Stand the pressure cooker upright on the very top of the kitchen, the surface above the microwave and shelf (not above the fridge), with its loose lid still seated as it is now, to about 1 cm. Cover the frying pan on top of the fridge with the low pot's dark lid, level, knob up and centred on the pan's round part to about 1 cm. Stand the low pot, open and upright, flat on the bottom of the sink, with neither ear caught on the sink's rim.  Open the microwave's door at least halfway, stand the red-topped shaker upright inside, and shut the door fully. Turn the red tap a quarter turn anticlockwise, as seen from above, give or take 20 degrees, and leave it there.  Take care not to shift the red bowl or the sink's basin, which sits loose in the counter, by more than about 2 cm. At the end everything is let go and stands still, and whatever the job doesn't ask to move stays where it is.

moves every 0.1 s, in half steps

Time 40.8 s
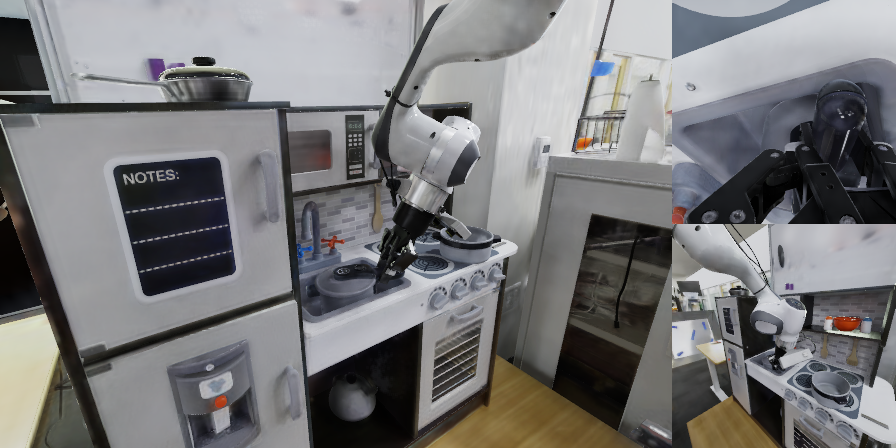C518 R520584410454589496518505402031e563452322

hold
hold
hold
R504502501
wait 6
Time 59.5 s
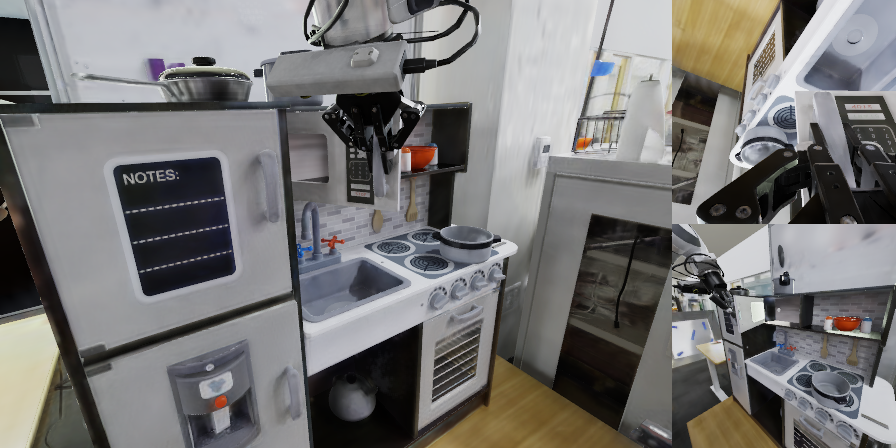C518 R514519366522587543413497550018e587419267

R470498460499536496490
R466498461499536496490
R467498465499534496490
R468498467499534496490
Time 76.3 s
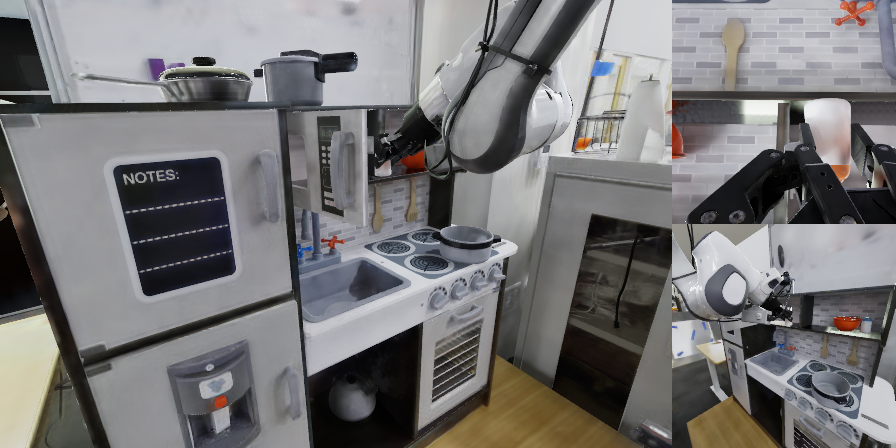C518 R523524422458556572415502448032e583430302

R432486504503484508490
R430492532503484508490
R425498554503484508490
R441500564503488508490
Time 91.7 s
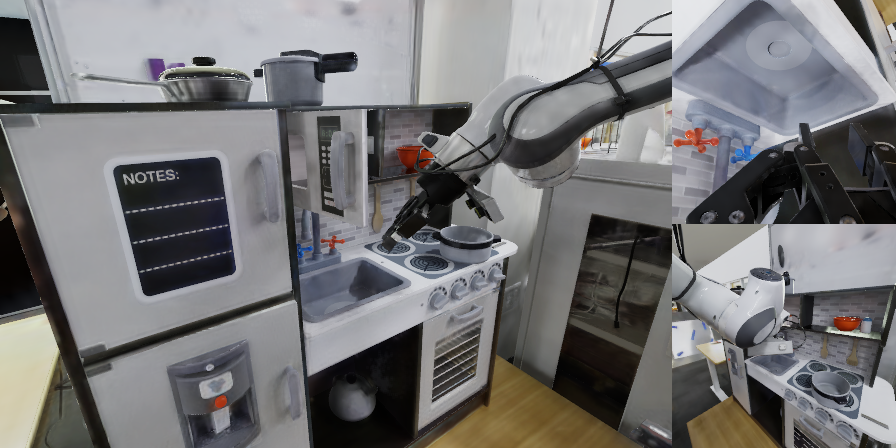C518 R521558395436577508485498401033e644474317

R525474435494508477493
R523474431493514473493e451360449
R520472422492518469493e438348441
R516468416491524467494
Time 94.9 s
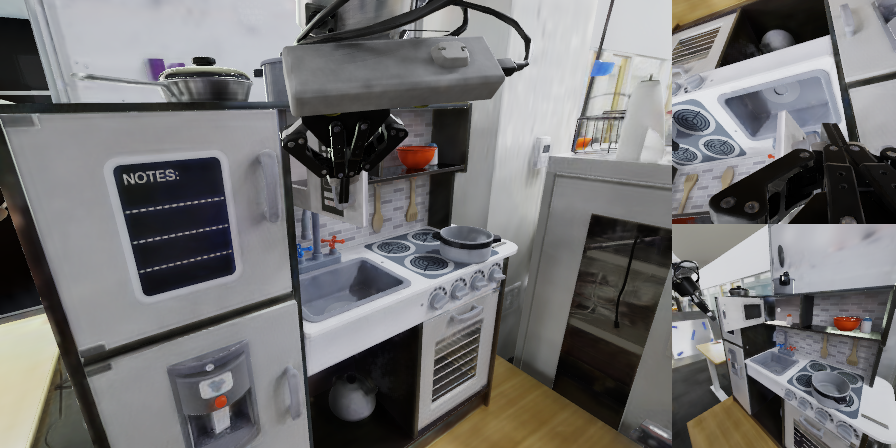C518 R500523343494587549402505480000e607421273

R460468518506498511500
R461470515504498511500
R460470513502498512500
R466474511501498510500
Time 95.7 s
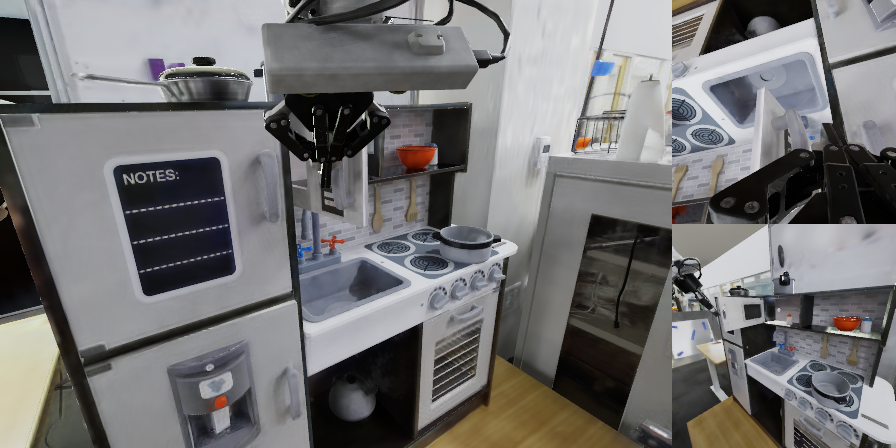C518 R495519345489586551402500479000e606421274

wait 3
R508500506
R516500511
R533500523500498500500
R546498531500494500500
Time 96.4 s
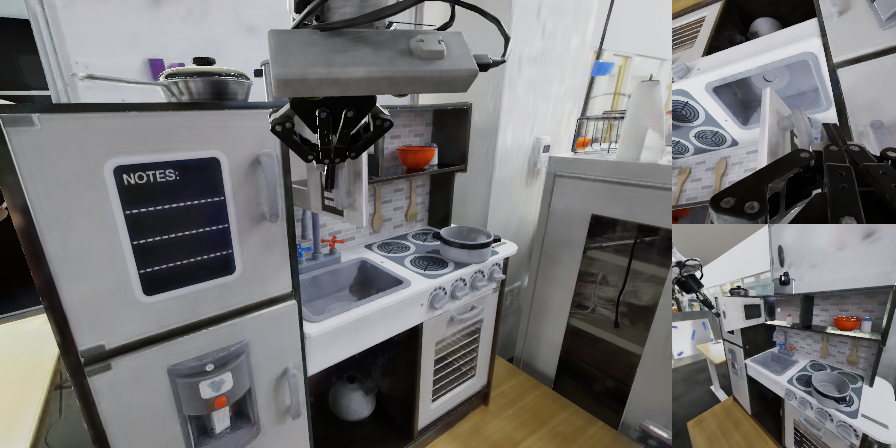C518 R496520347490586550402500480000e606421274

R563496544500490500500
R578494550500486500500
R584496556500484500500e587526507
R584496556500484500500e587528507
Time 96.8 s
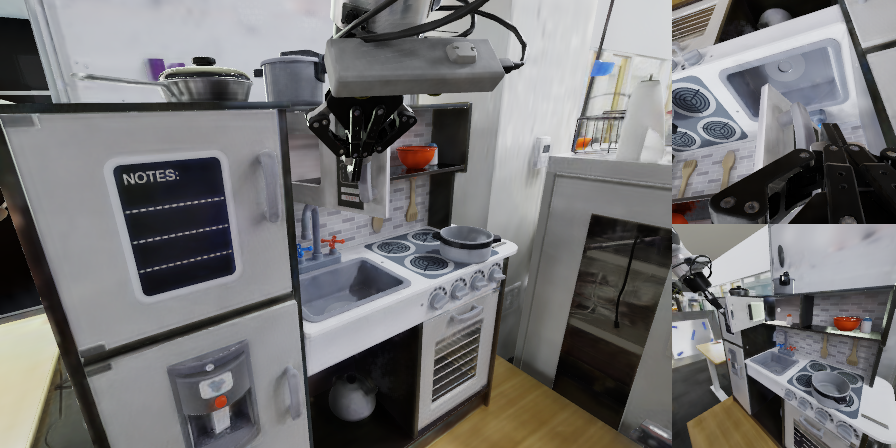C518 R504519356489586550403501478000e611423275

R565498537501486502500
R557498538501484502500
R553500544501482502500
R547500541500484500500
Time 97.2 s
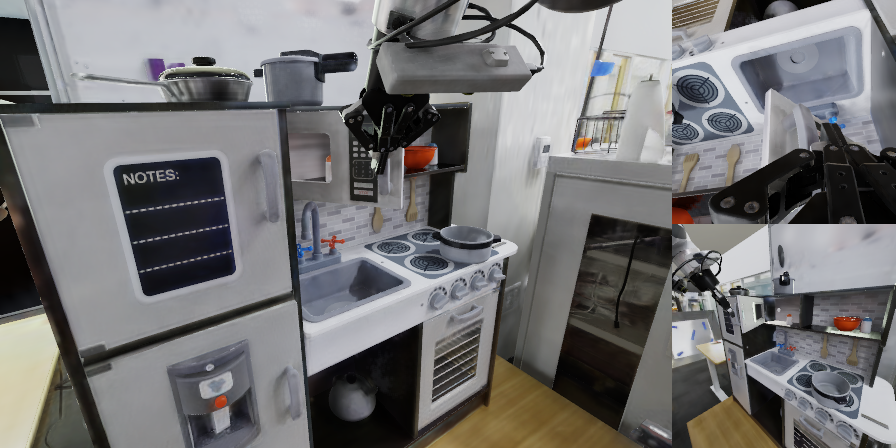C518 R513519364486586549404500473000e618425276

R549500553500486500500
R548496562502484499500
R539496559504486499500
R537496566504486499500
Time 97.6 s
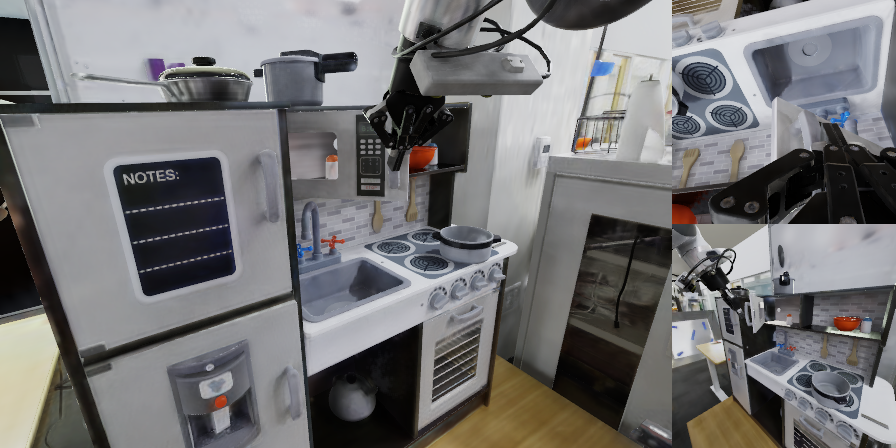C518 R521519374483586548405499468000e621427278

R533496573504486499500
R526498565501486497500
R520500571501486497500e492506534
R513500576501486497500
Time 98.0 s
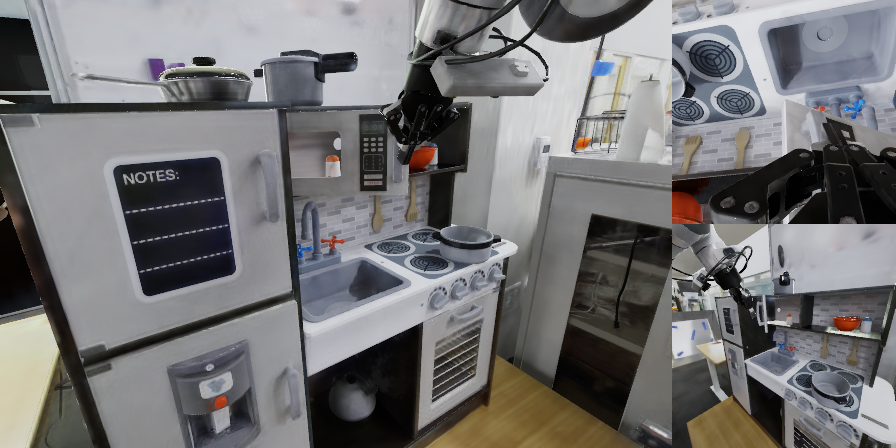C518 R526518386480585548407499463000e622428281

R505502566499488498500
R503502573499488496500
R501502580499486496500
R498502570501488496500
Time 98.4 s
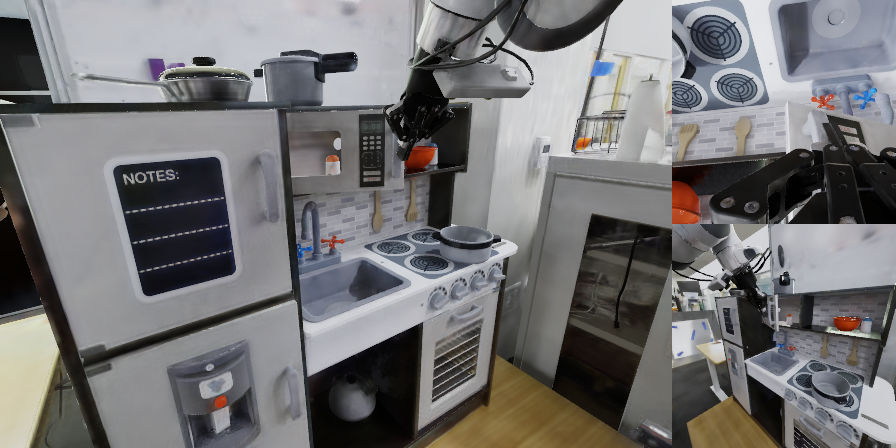C518 R528518397477585547409499458000e621430288

R496502575501488496500
R493502578501488496500
R491504562499490496500
R487504563499488496500
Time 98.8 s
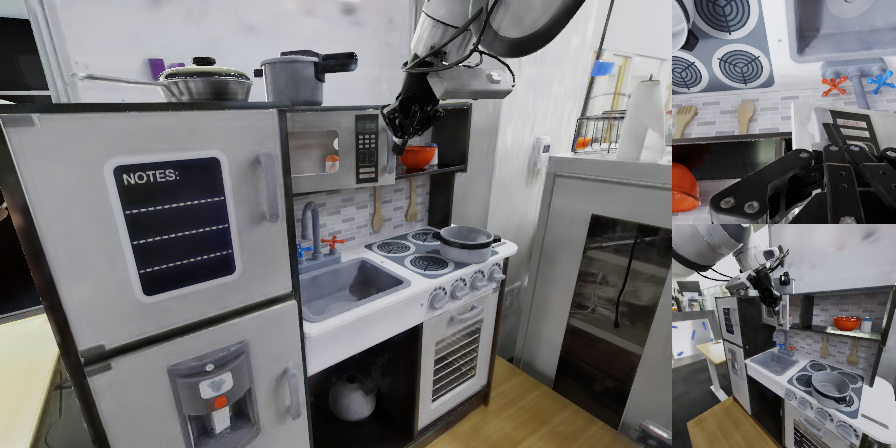C518 R527517408476585547411500455000e618432295

R486506558497488499500
R486512547496490499500
R486516539494490500500
R486520528493490498500
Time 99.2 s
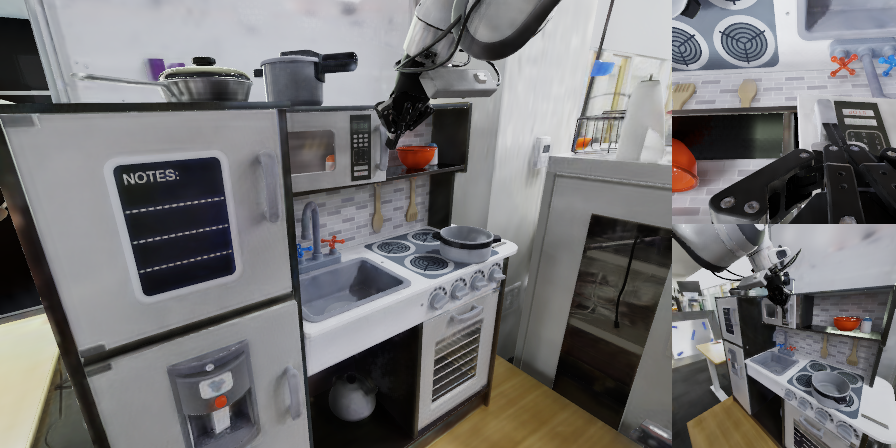C518 R526515419474584548413501452000e616434302

R486524522491490499500e496522539
R491526509491492497500
R491528505491494497500
R494528502490494495500
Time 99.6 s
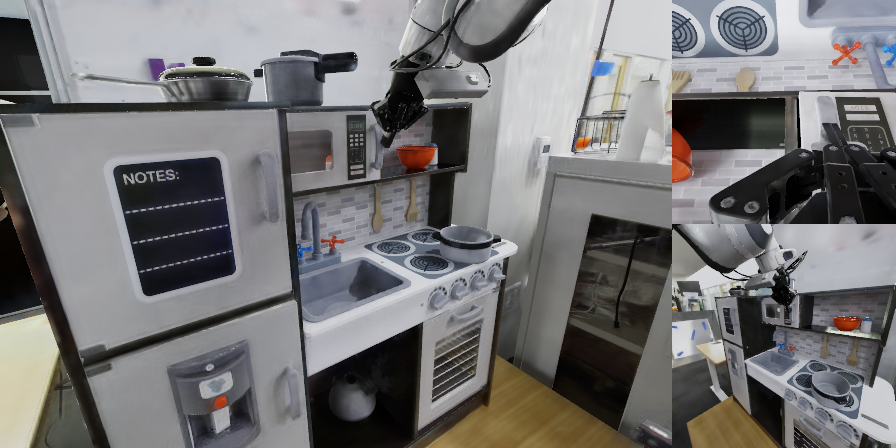C518 R524515423473583548414501450000e615436305

R494530500490494495500
R495530497488494496500
R494532496488494496500
R492528501489494497500
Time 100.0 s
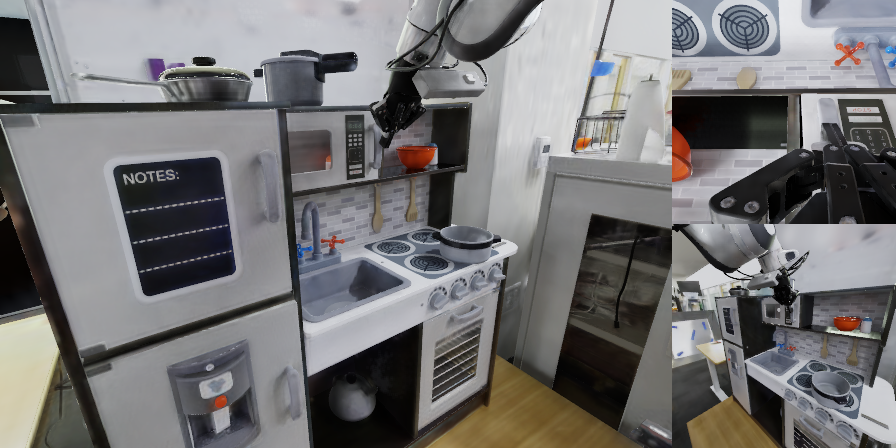C518 R524515425474584547414502449000e614437307

R491526503491496499500
R488524502492496501500
R488522502492496503500
R488520502494496502500
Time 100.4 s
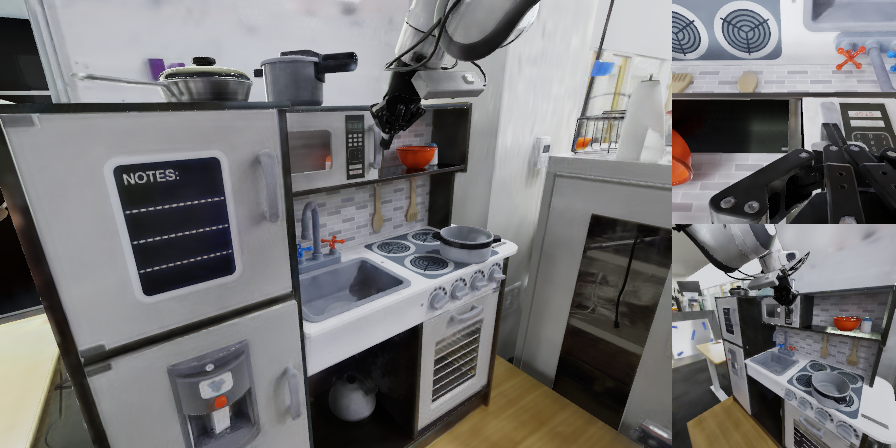C518 R524516425475585546414503449000e614437308

R488520502494496502500
R488520502494496502500
R488520502494494502500
R488520502494494502500
R488520502494496502500
R507532502492508503514
R528546501491522503500
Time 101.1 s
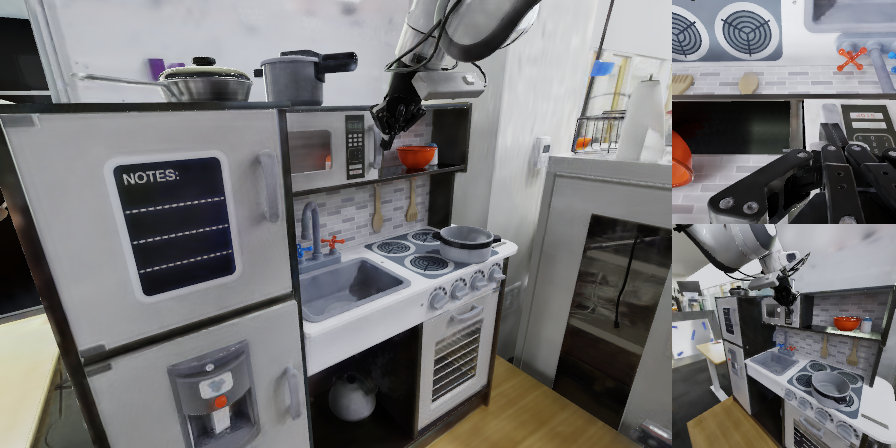C518 R525517426475585546413502450007e614437308

R548560499489536504505
R561568494489546504495
R572572489489550499500
R580574482491552497505
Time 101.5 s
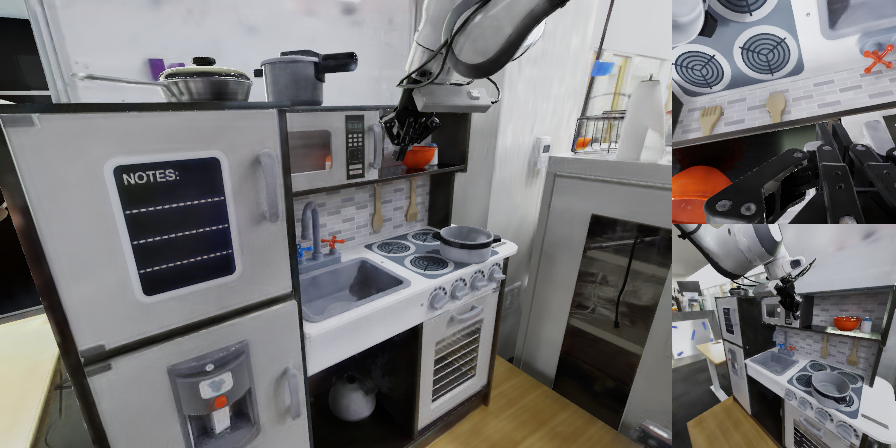C518 R532522428480586547406496467007e613437308

R583578476490552495509
R584580474490552495507
R585582471490552495507e458476482
R585582470490552495500e462480487
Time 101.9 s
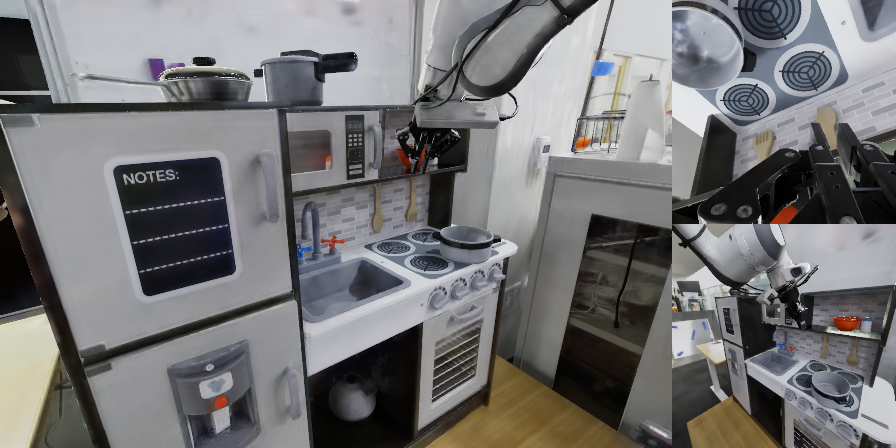C518 R545531430493588547400494497018e609435307

R584582468487552494508
R583582466487552494500
R585584463485552494507
R587588463485554494500
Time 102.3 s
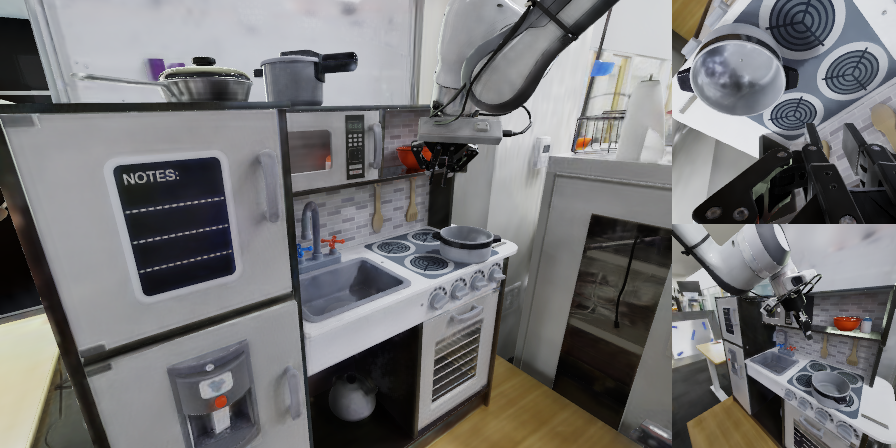C518 R556538431503589545403492524026e606435308

R587590463483554493508
R585590463483554493505
R581590464483552493508
R575594466484552495500
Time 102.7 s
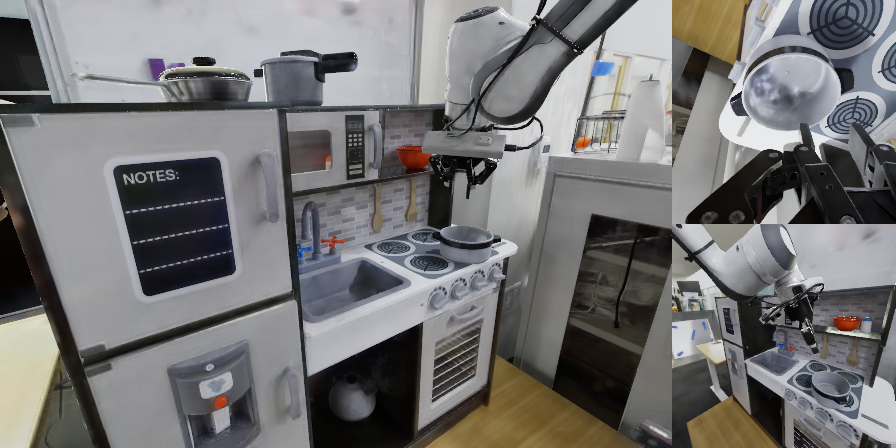C518 R569545430515591539413493550035e605436309

R552584468484536497500
R544586468484532497500
R540586468482530497500e501526534
R538586468482530497500e499526534
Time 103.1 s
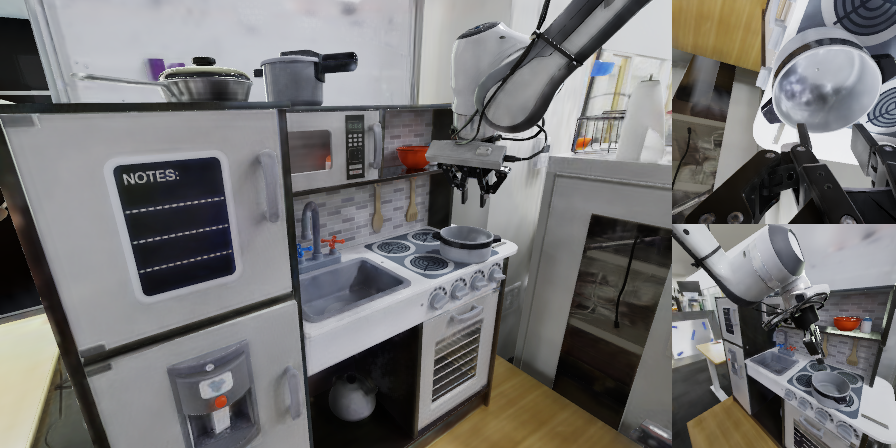C518 R576550430520592535423493563036e606437311

R527578466482522497500
R519576462482520497508
R514572460483518499508
R511572458483516499506
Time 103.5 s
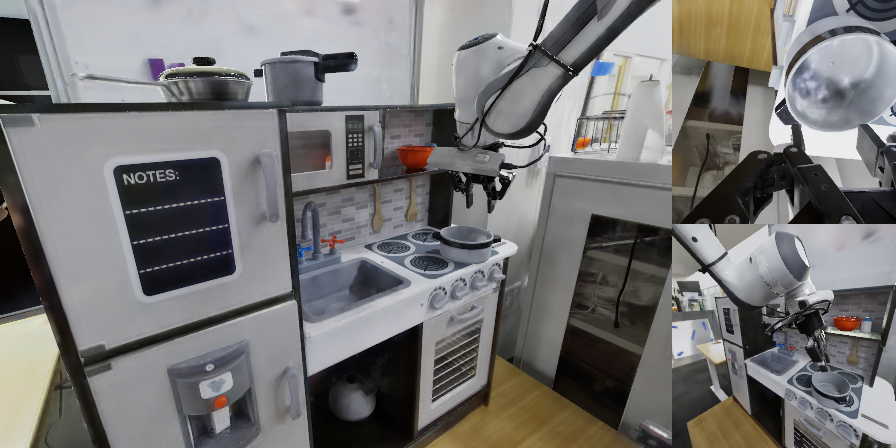C518 R580554431524592532430494571045e605439314

R511572458481516500500
R511572456480514498500
R509572457481514500500
R508572455481514500500
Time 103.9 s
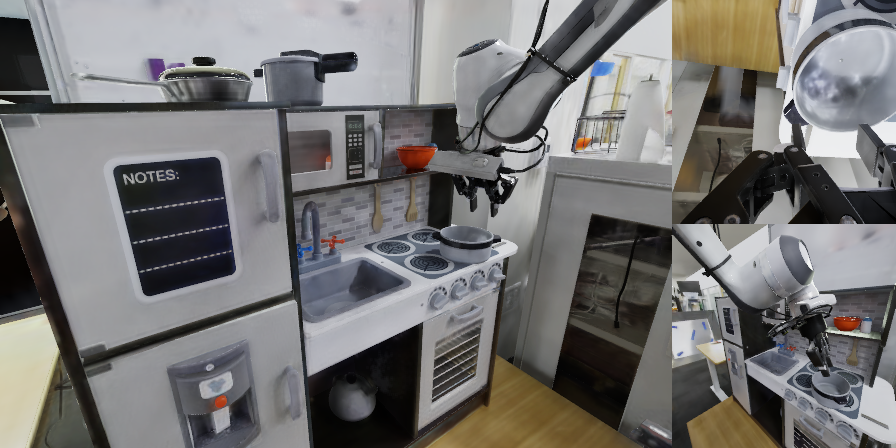C518 R583556431526592529435494576044e606441315

R506568456481512500500
R502564455483508499500
R497560454483504499500
R495558453483504499500
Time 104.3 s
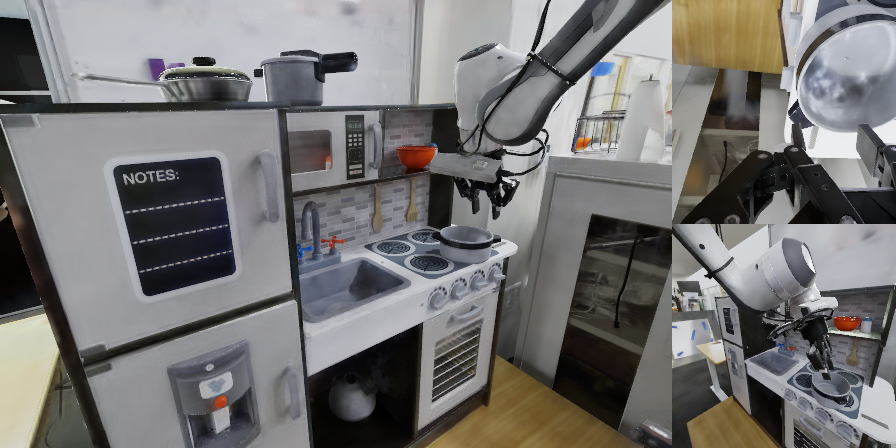C518 R584557431526592528437494578044e606442316

R495556453482502497500
R496556455482502497500
R493548460485502499500
R495534472490500501500
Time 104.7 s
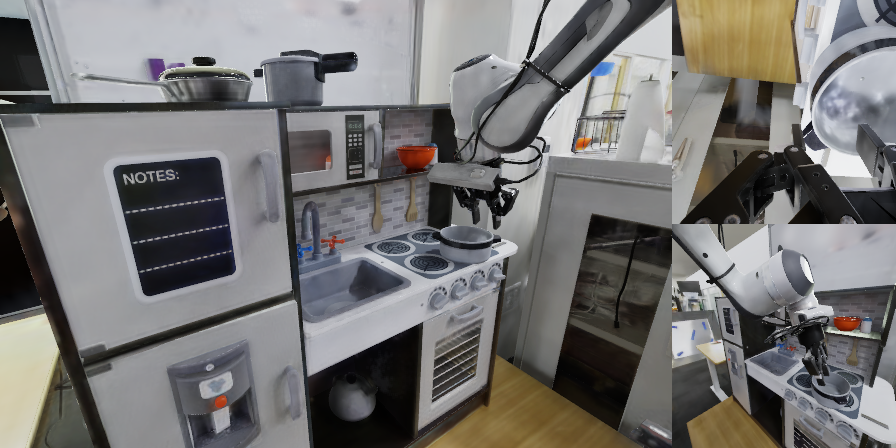C518 R583563427527594522438499579044e606443318

R501516483
R503502491
R504494494
R503492497
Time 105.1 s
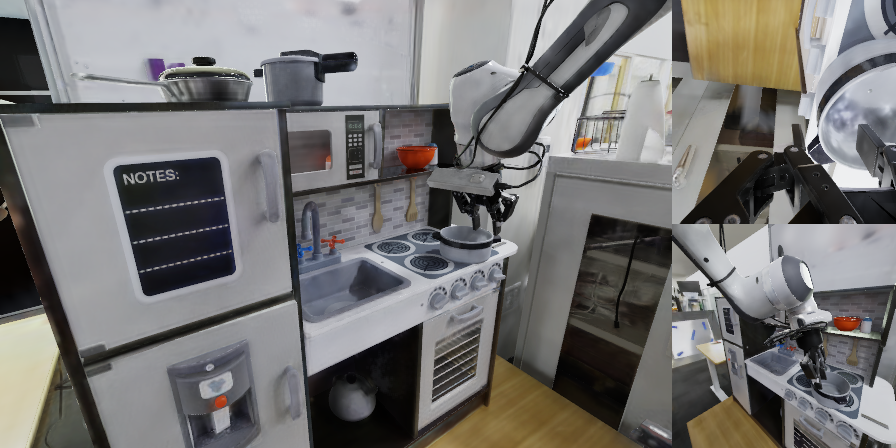C518 R583565426527594520439500579044e606444318

R503492497
R503492497
R503492497
R503494497
R501496497
